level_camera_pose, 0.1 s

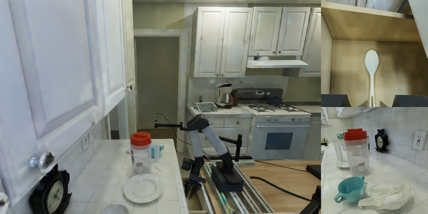R 171 806 849, -30 73 -61, -95 -29 11, 21. Camera 871, 0 26 97, 100 0 0
R543701462470573439405471511021

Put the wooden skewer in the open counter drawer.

R543701462470574439405471511022
